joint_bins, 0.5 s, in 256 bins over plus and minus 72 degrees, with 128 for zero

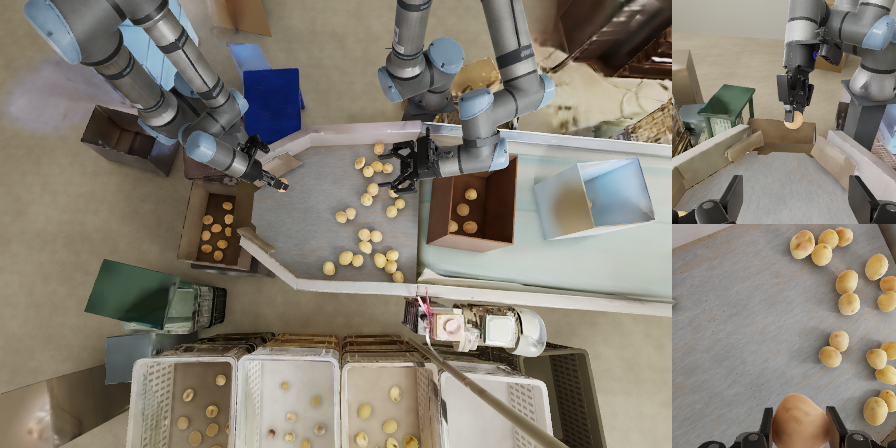R joints -48 -90 -157 10 109 -92, 310 -169 576, 17 58 -80, 61 58 55, 40. L joints -73 -80 -123 -104 36 133, 359 128 746, -12 -88 -46, -99 13 0, 77. Camera 687 -26 1725, -19 2 -98, 11 99 -1

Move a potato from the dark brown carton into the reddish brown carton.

139 115 150 143 133 115 1 128 128 128 128 128 128 225
